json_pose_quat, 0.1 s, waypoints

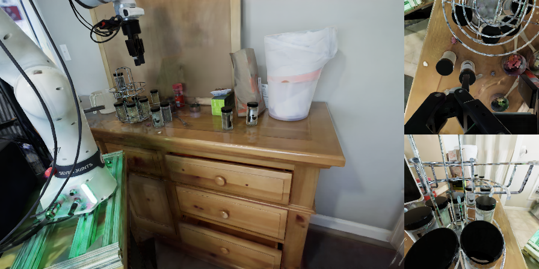R 248 383 274, 3 -1 -100, 37 93 1, 61. Camera 208 -588 357, 25 85 -45, 94 -33 -10
{"arm": {"position": [0.248, 0.383, 0.274], "rotation": [0.017, 0.187, 0.982, 0.000], "gripper": 0.061}}

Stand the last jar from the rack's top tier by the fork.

{"arm": {"position": [0.171, 0.452, 0.299], "rotation": [-0.001, 0.389, 0.921, 0.001]}}
